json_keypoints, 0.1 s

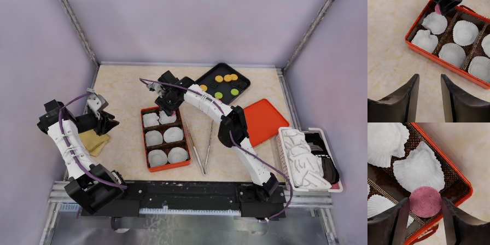R 377 107 88, 22 38 -90, 84 -53 -2, 43. L 231 313 247, 62 -66 -43, -74 -67 -2, 29. Camera -149 42 932, 48 0 -88, 2 -100 1
{"right": {"points": [351.1, 62.1, 196.3, 350.4, 124.3, 88.9, 404.0, 90.4, 87.7]}, "left": {"points": [157.5, 392.8, 298.0, 213.2, 296.7, 246.4, 249.5, 329.8, 247.4]}}

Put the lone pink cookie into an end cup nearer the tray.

{"right": {"points": [347.1, 74.7, 206.9, 352.1, 139.1, 102.3, 398.6, 113.1, 102.1]}, "left": {"points": [161.9, 396.2, 298.4, 217.4, 297.1, 252.3, 254.8, 330.7, 252.5]}}
